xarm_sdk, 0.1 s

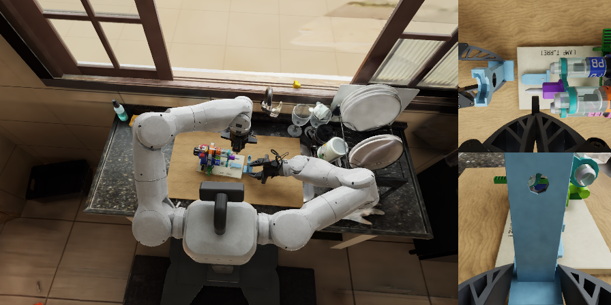R 347 -108 50, 11 89 -43, 99 -12 -1, 36. L 373 -44 210, -2 0 -100, 13 99 0, 5. Camera -178 -25 1209, 47 2 -88, 6 -100 1
right.set_servo_cartesian([347.2, -108.0, 50.0, -179.0, -64.3, 81.9])
right.set_gripper_position(340)
left.set_servo_cartesian([372.5, -43.9, 210.5, 179.9, -1.0, 172.7])
left.set_gripper_position(51)

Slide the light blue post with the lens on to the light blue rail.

right.set_servo_cartesian([350.2, -105.1, 50.9, -179.0, -64.9, 82.3])
right.set_gripper_position(0)
left.set_servo_cartesian([376.3, -43.9, 212.5, 179.9, -0.2, 172.6])
left.set_gripper_position(0)
